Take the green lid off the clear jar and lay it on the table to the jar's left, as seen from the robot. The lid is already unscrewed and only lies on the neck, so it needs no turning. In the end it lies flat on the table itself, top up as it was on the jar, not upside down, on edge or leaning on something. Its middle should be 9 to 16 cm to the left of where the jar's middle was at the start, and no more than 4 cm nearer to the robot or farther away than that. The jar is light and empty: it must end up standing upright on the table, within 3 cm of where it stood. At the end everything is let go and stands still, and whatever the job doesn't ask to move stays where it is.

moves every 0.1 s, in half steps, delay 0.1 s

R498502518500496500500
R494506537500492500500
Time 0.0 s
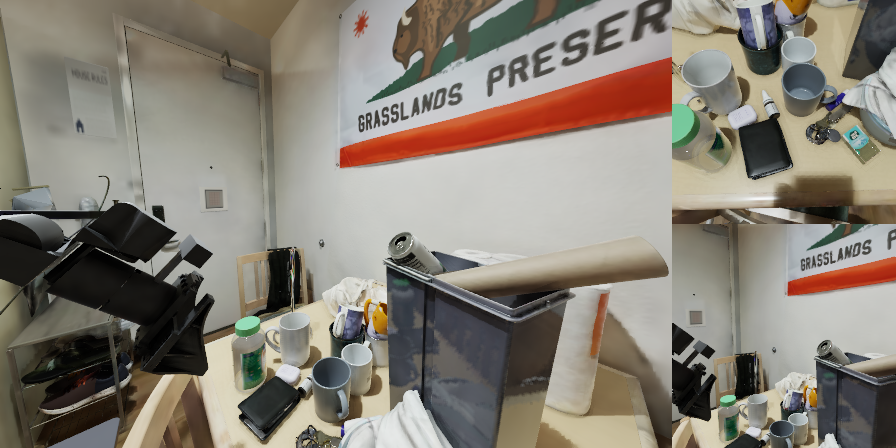C507 R444565329556568547563502422073

R492510565500486500500
R492516586497482501500
R497526585496484502500
R499532584495486504500
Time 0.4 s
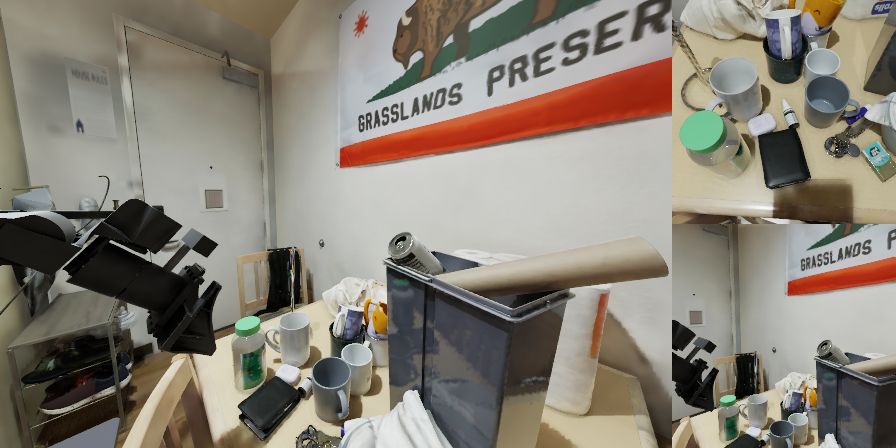C507 R442564339552566553570502429073

R498530581495486504500
R499526584496486502500
R497526585496486502500
R496528577494486501500
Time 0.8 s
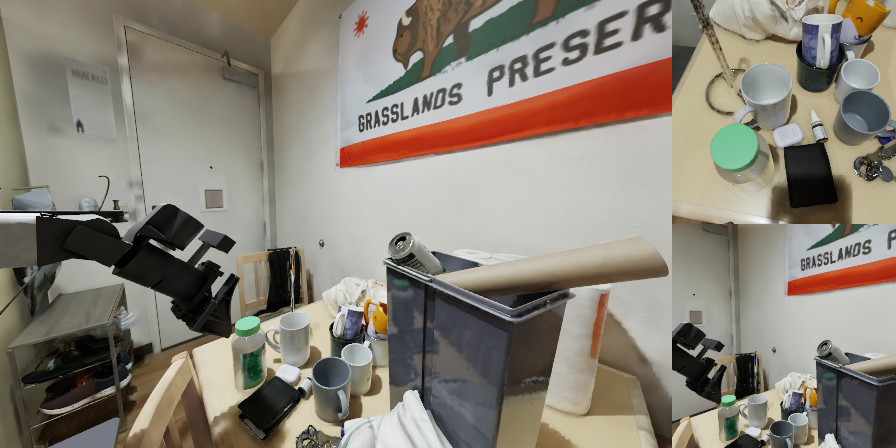C507 R441566352546567558577502436073

R498530567494488501500
R499530555494490501500
R501528542494492501500
R500526536494492501500
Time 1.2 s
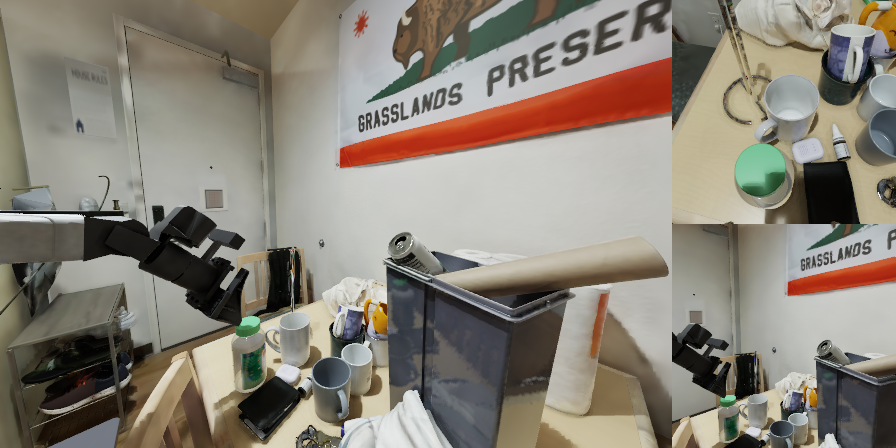C507 R440567362543567561580502441073

R497526532494494501500
R499528530493492503500
R497530529493492503500
R498530528492492502500
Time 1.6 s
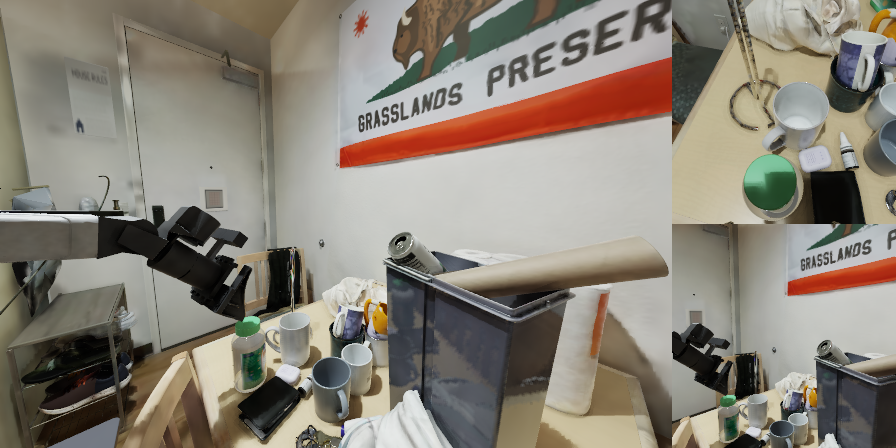C507 R440567366542566562582502442073

R496532527492492502500
R496530527492492502500
R496532519492494502500
R499530512492496502500
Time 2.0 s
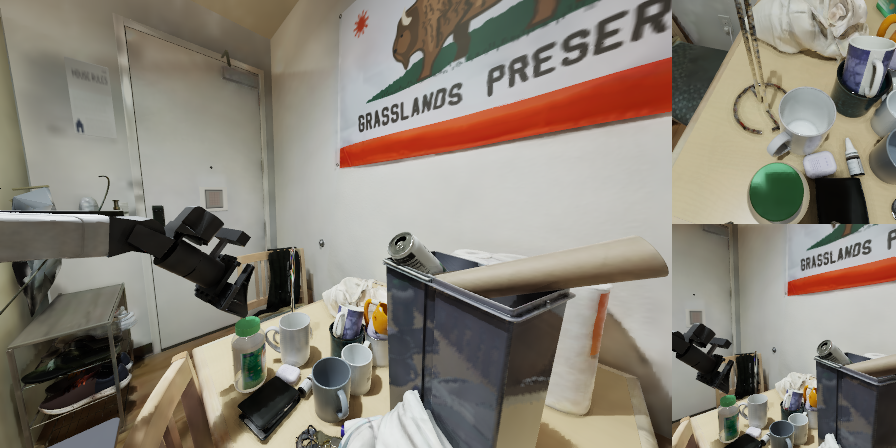C507 R440567368541566562583502444073

R499530509492496502500
R499530509492496502500
R499530509492496502500
R498528506493496503500
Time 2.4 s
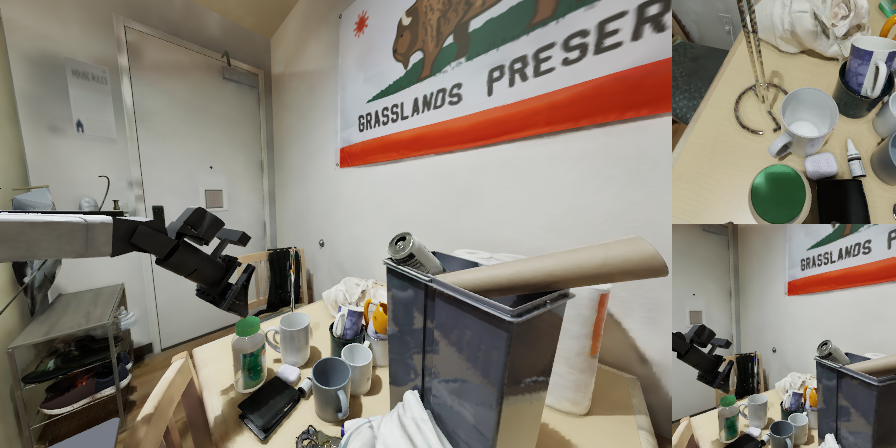C507 R439568369540567562583501444073

R499518504
R500506500
hold
hold
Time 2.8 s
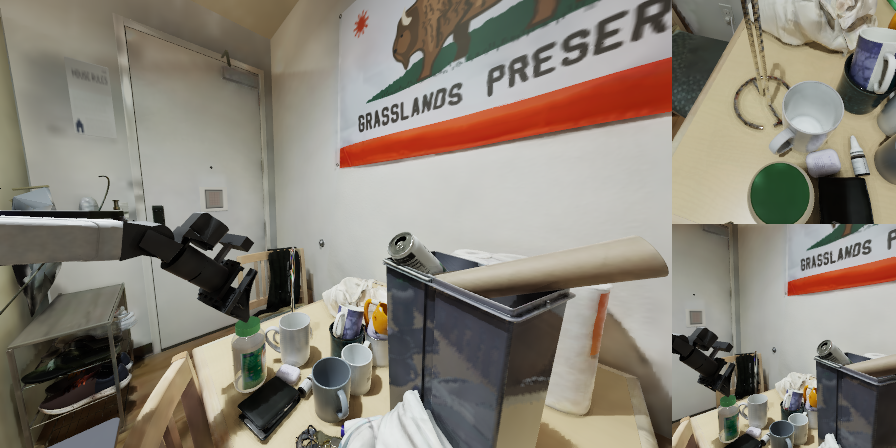C507 R439571370539569561584501445073

hold
R503514509498500503500
R507528522495500504500
R515544532492500504500
R517552536491500506500
R515544532492500504500
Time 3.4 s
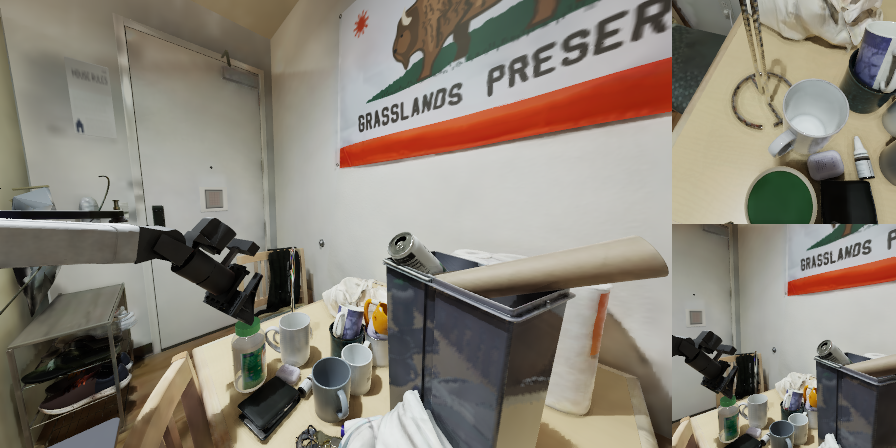C507 R441576373538572559584500446073

R514530529495500504500
R510514521
R507506514
R502502508499500502460
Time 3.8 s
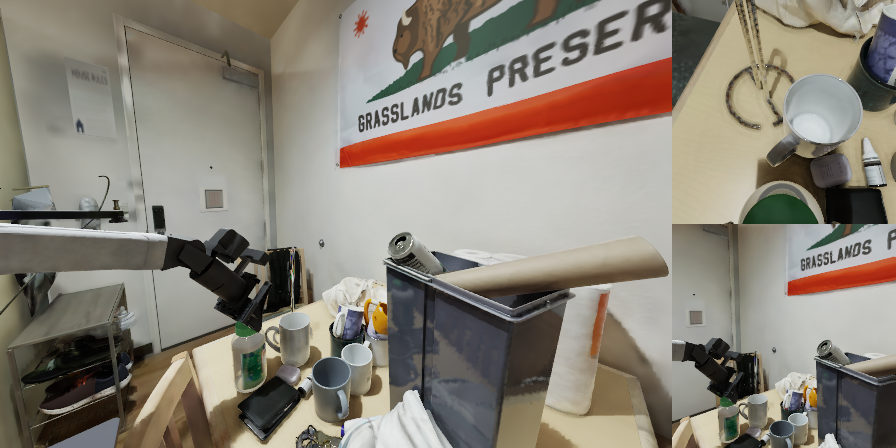C507 R443582377536574556584500446073

R501502506500500500460
R501502506500500500460
R497504501499500502460
R497504501499500502460
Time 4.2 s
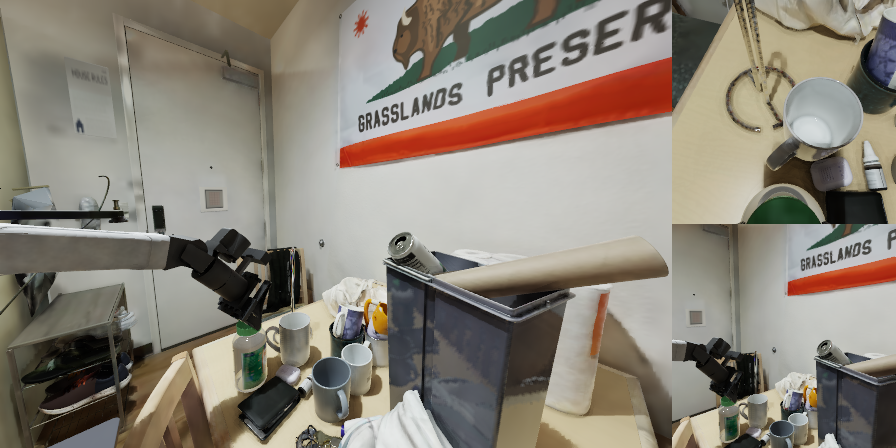C507 R444582378536574556584500446055

R497504501499500502460
R497496501
R497488501
R498474499
R496462495
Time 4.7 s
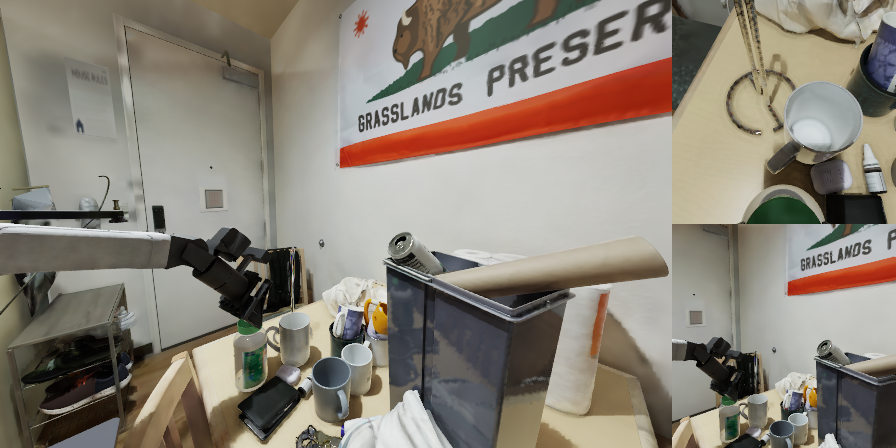C507 R444581378536574557584500446055

R494456491
R492454487494500505490
R487476484491500506490
R486500481490500508490
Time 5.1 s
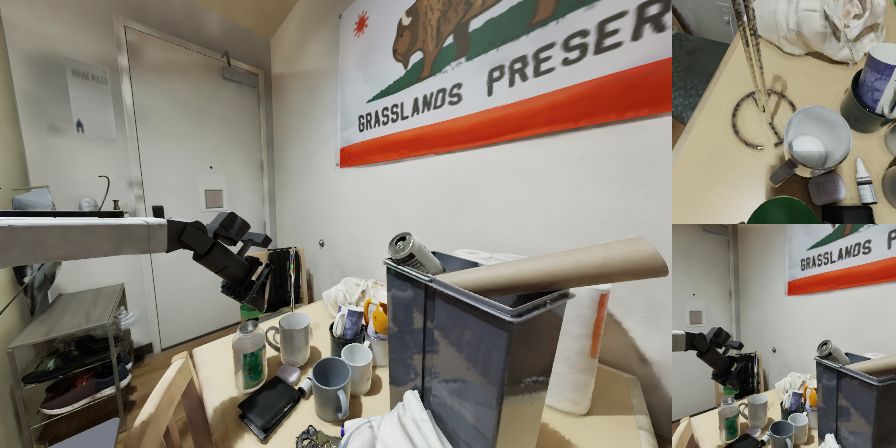C507 R446570381538570560584500446055

R486520478487500508490
R486524478487500508490
R488520482490500508490
R490516486491500506490
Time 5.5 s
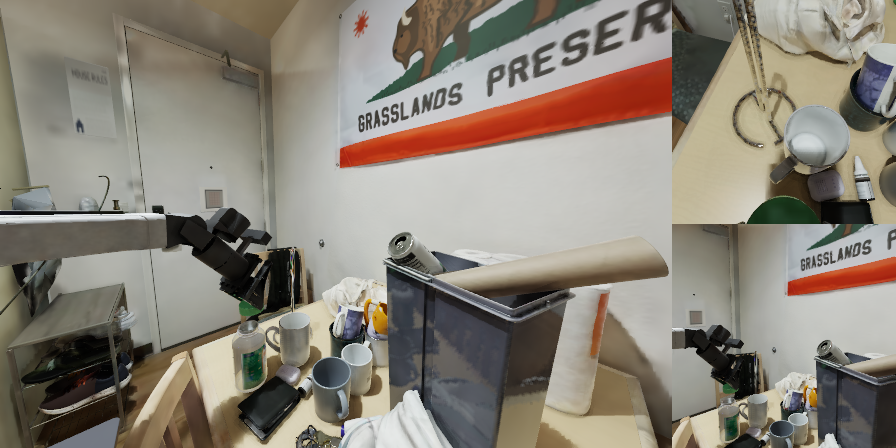C507 R445570379537572558584500446055

R492512490495500504490
R495508494
R498504496
R497504498
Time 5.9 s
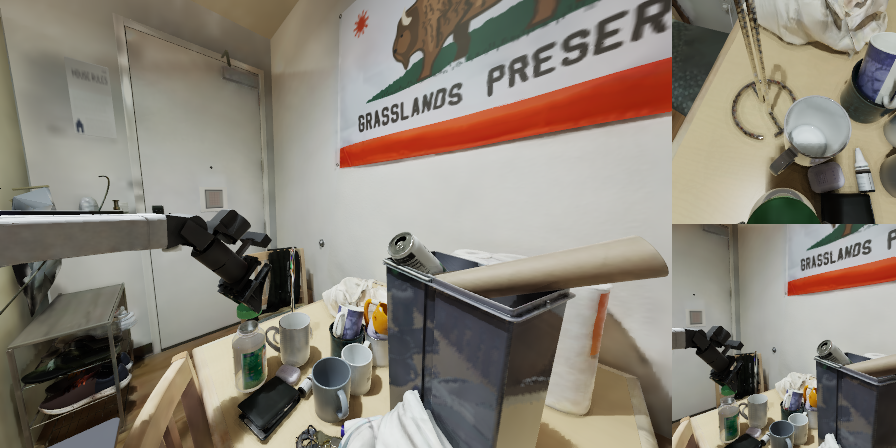C507 R444571378536574557584500446055

R497502498
R497502498
R497502498
R497502498
R497502498
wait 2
R500494500
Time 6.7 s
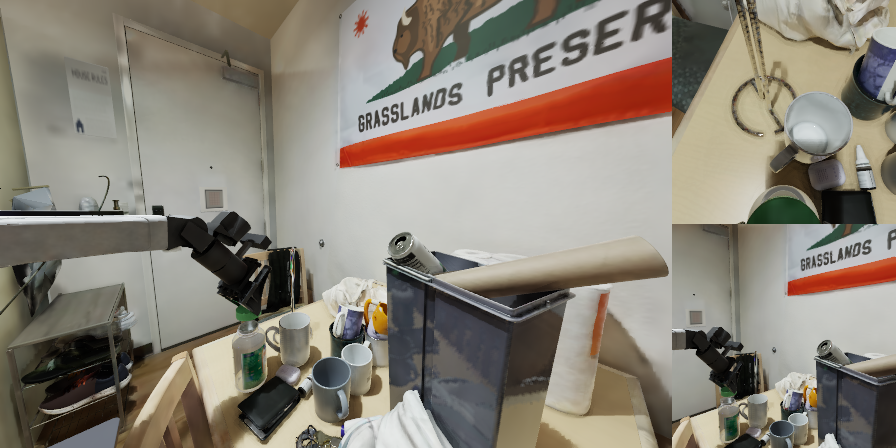C507 R444572378536575556584500446055

R500494500
R500494500
R500494500
R502492501
R502492501
R488490518501506498490
R475490534501510498490
R460490555501518498490
R455490569501524498490
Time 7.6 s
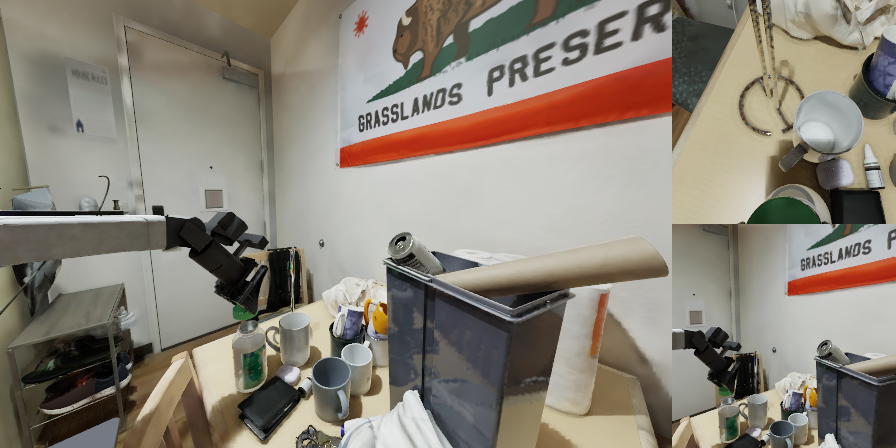C507 R440572380535575557584501446055

R463502572498532499490
R470528562496536499490
R475548551491540499490
R476556546491540499490
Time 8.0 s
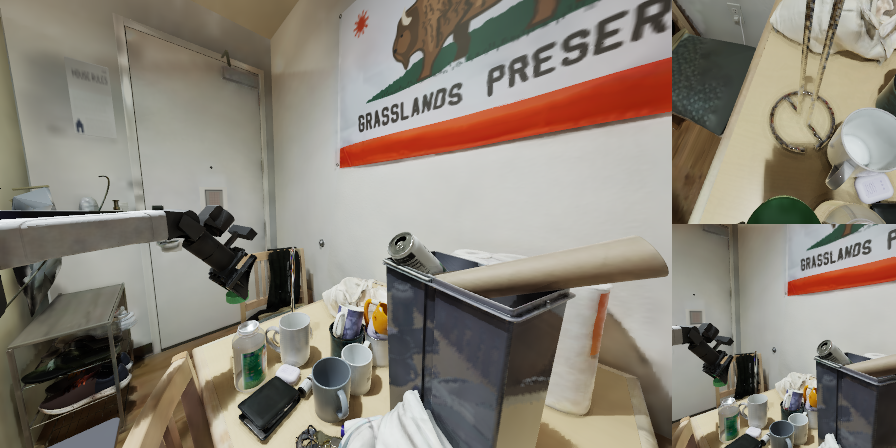C507 R429570394539573556581503441055

R493542532492534497490
R501552523495532497490
R508564517498534496490
R507580522498536496490
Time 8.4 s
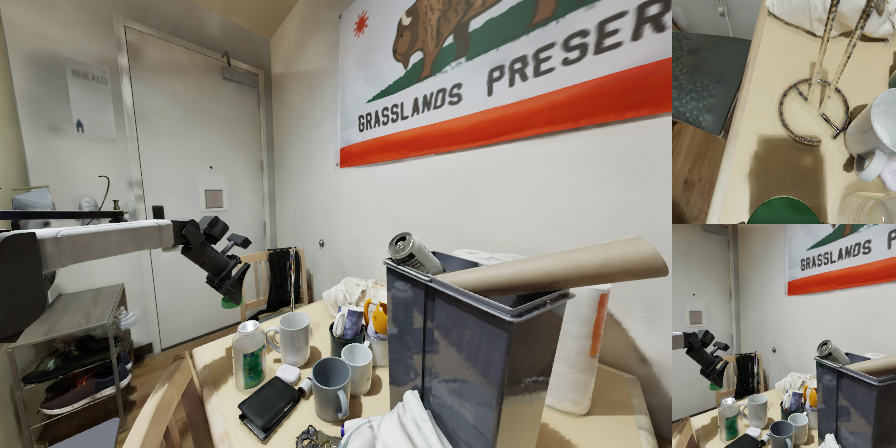C507 R423577399544575550574502433055

R512578518496530495490
R508596520496522495490
R510604517498516496490
R515608517502514494490
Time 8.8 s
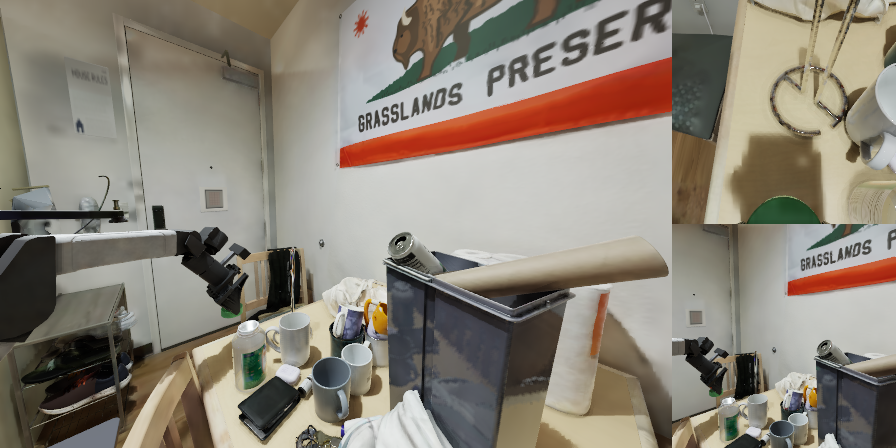C507 R421586400548576544567501426055

R520580521503512492490
R520578524506510492490
R518582527507508493490
R517596521505508493490
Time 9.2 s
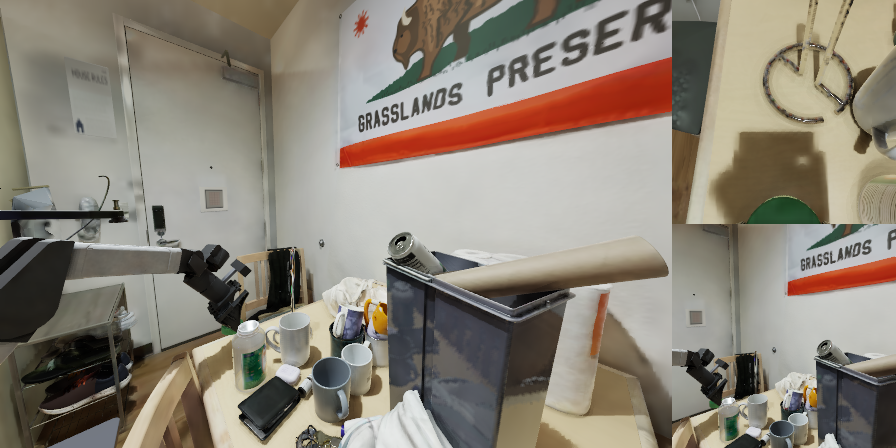C507 R421598400549577542565500424055

R515604517505508493490
R515606517505508493490
R515590517505508493490
R516570518505506493490
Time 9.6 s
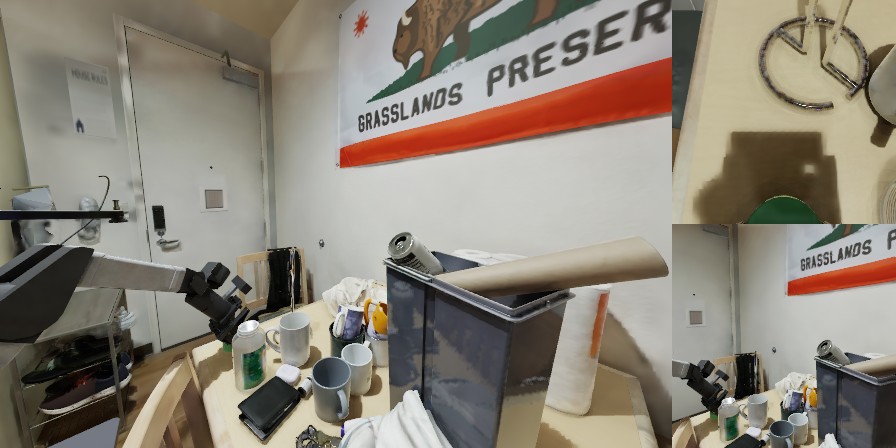C507 R421612400549577541565499424055

R516550518506506492490
R516540516505506493490
R515534513505506493519
R514534507502506494519
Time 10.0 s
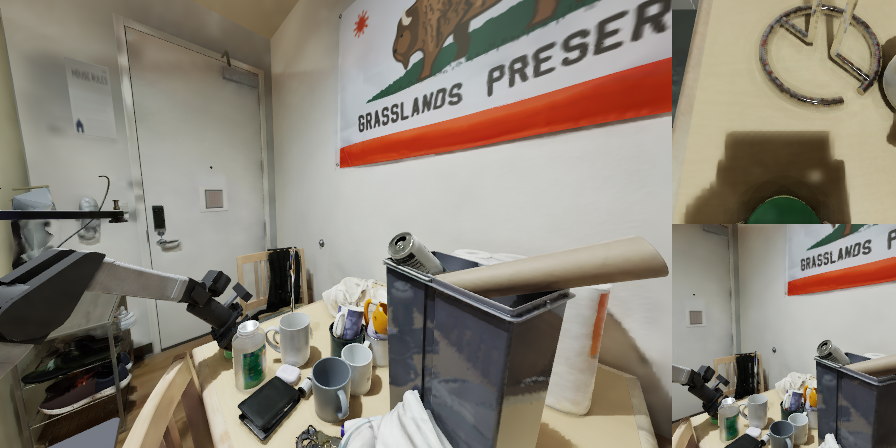C507 R421616402549576543565501424055

R512532503499506494519
R512532501496506495500
R512530501496506495500
R512532501496506495500
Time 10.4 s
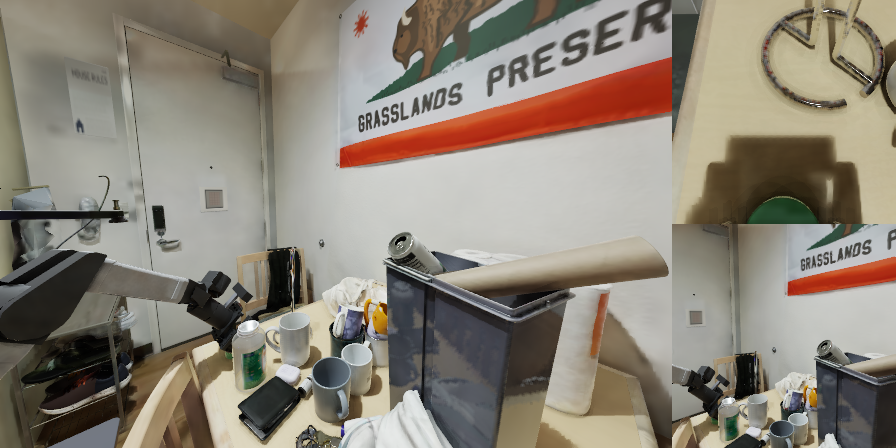C507 R422617402550575544565502424074

R510526500498506496500
R506488499499506497500
R504460498
R490416490499502497500
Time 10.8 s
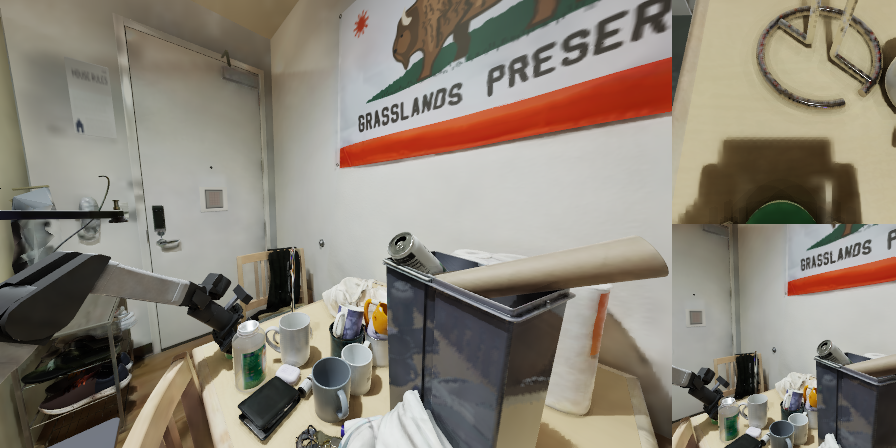C507 R422619402552574543563500423074

R479374485
R466358482
R460344480507500497500
R474358485511502498500
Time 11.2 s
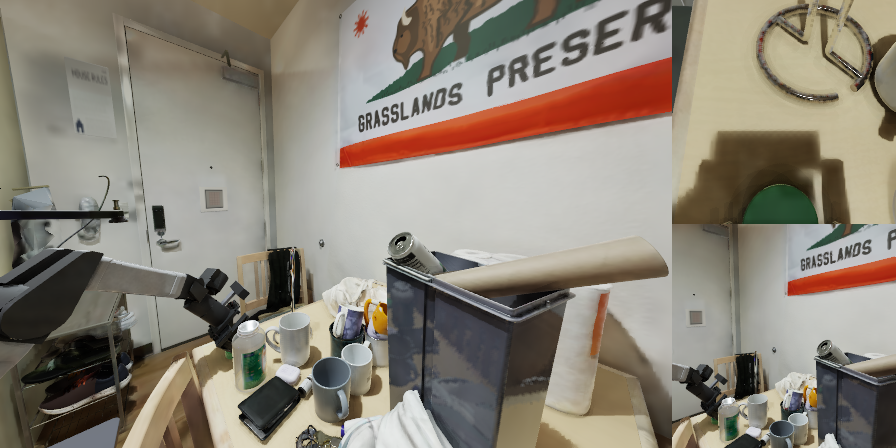C507 R419613400552576539563496423074

R490388490511502498500
R501418491508502498500
R503438488
R505440489
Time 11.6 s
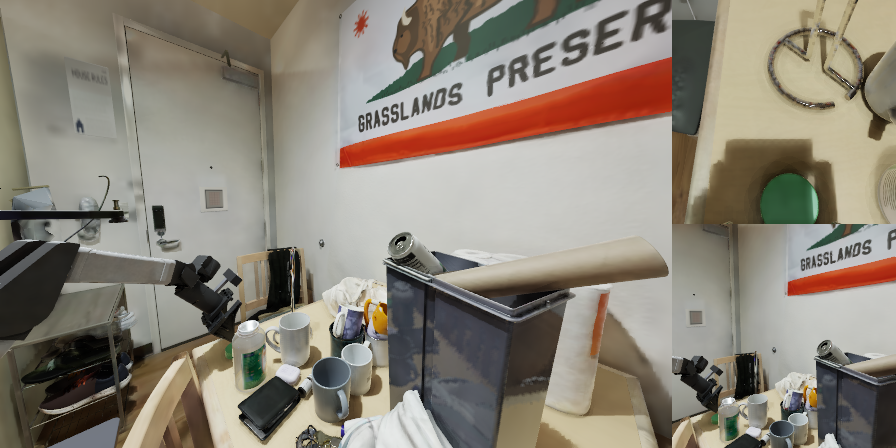C507 R416605400553575540563497423074

R503440492507502500500
R504440498508502498500
R502444504511500498500
R503460507508500498500
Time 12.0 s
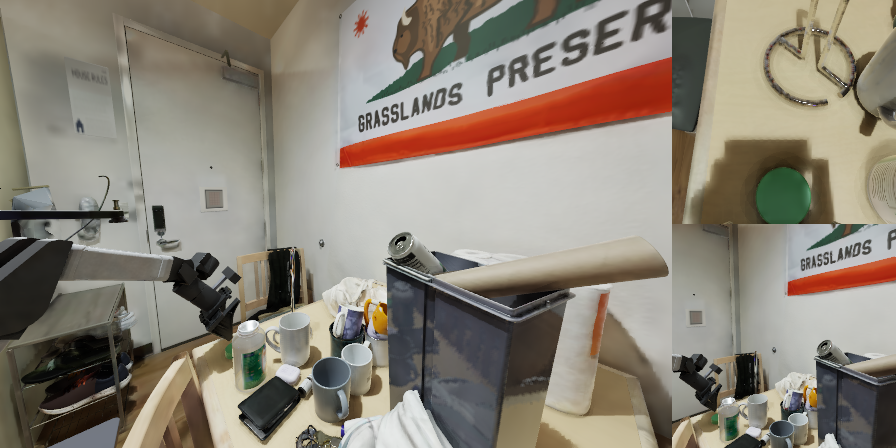C507 R416601399553575540563497422074

R503486502
R500508500
R499520494
R501520496
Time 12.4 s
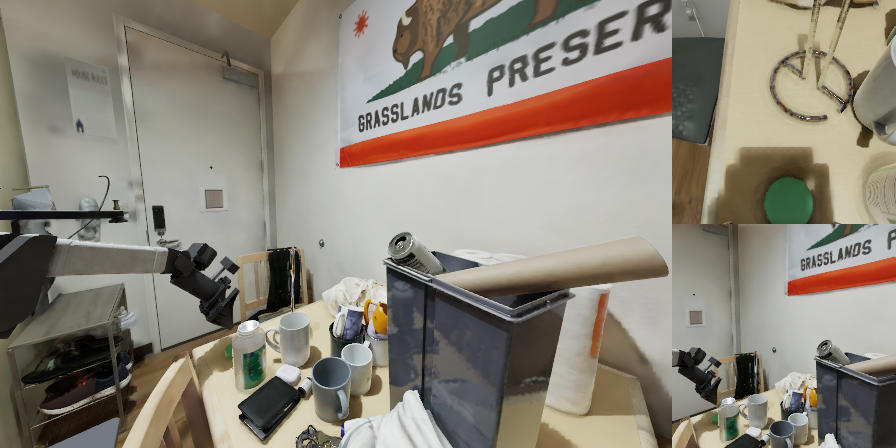C507 R416595400554572544563500422074

R501520496
R501520496
R499520497
R499518497
R499518497
R499518497
R499518497
R499516497
R499516497
R499516497
R499510497
R499504497
hold
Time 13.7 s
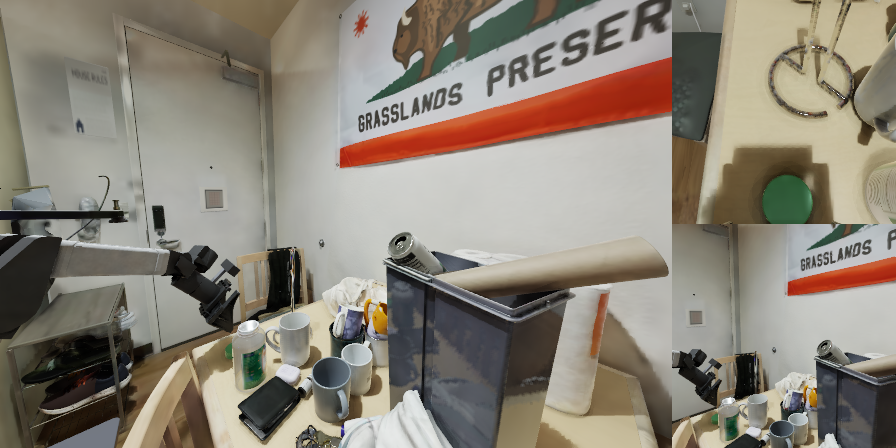C507 R416597400553573542563499422074

hold
hold
hold
hold
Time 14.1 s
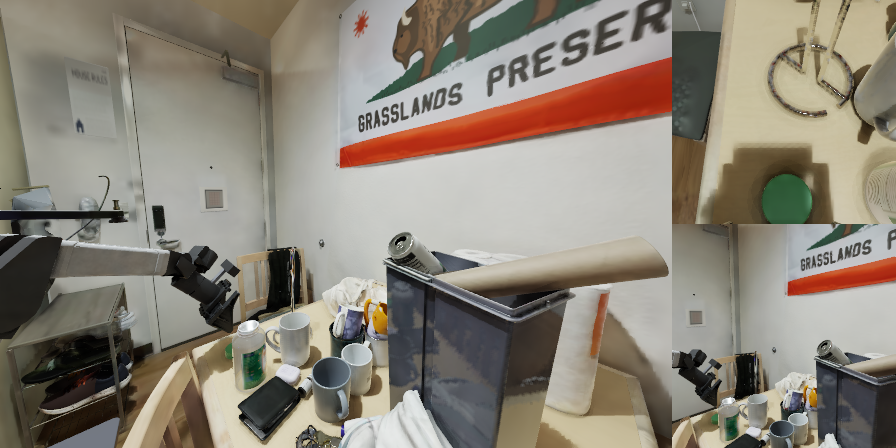C507 R416597400553573542563499422074

done
